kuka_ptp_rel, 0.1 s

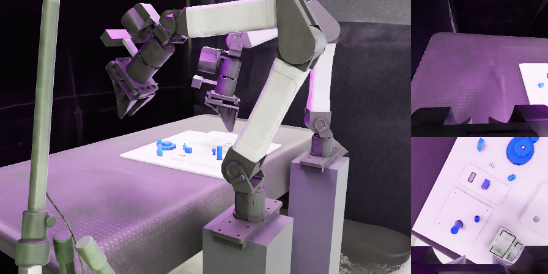R joints 32 89 68 -56 0 2, 236 -103 104, 19 12 -98, 50 -87 -1, 45. L joints 5 65 60 -36 4 3, 311 266 199, 75 -1 -67, 0 -100 1, 28. Camera -328 951 382, 51 -82 -25, -85 -53 0

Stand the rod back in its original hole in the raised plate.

R: PTP_REL {A1 2.01, A2 2.08, A3 1.53, A4 -0.08, A5 0.27, A6 -0.40}
R: GRIP(44.7)
L: GRIP(27.3)
